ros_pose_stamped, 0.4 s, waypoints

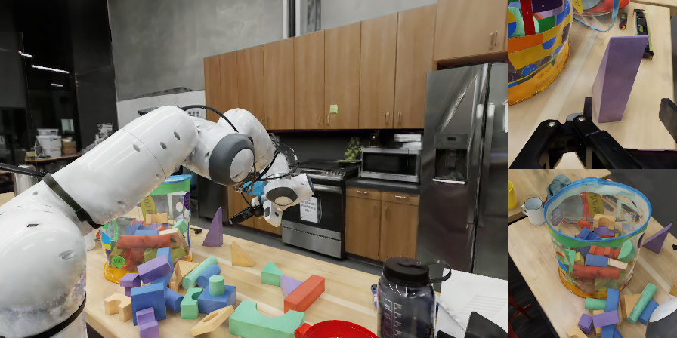R 716 164 104, -10 88 -46, 99 12 2, 66. Camera -185 -469 450, 85 50 -14, 50 -86 -4
pose: {position: {x: 0.7156, y: 0.1638, z: 0.1043}, orientation: {x: -0.565, y: -0.640, z: -0.351, w: 0.384}}
gripper: {position: 0.0658}

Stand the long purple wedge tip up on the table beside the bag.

pose: {position: {x: 0.7132, y: 0.1536, z: 0.1273}, orientation: {x: -0.562, y: -0.644, z: -0.344, w: 0.389}}
gripper: {position: 0.0655}
